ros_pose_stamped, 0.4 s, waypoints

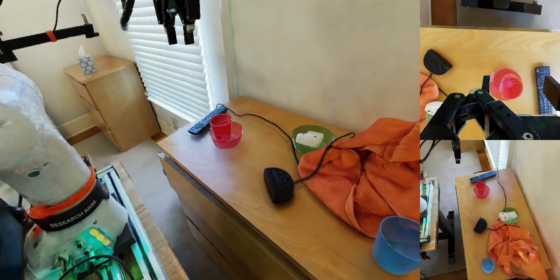R 348 40 366, -12 -9 -99, -11 99 -7, 66. Camera 115 -424 464, 39 69 -61, 80 -58 -15
pose: {position: {x: 0.3484, y: 0.0403, z: 0.3656}, orientation: {x: 0.054, y: -0.996, z: 0.040, w: 0.064}}
gripper: {position: 0.0659}

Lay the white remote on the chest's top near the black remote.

pose: {position: {x: 0.4629, y: -0.0501, z: 0.2717}, orientation: {x: 0.109, y: -0.991, z: 0.033, w: 0.076}}
gripper: {position: 0.0657}
